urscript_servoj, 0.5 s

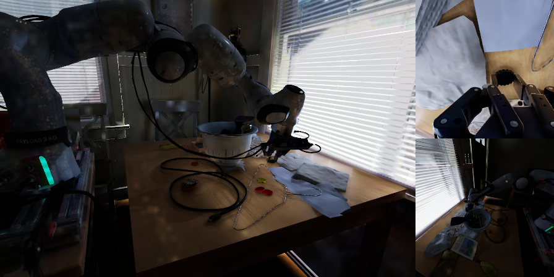R joints -17 77 23 -54 2 135 -83, 798 18 22, 15 39 -91, -94 34 -1, 31. Camera 154 -671 373, 41 87 -28, 90 -43 1
servoj([-0.3001, 1.3402, 0.4032, -0.9474, 0.0346, 2.3475, -1.4541])
rq_move(166)

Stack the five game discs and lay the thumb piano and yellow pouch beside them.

servoj([-0.5108, 0.8690, 0.3702, -1.5980, -0.0081, 2.4962, -1.4745])
rq_move(255)
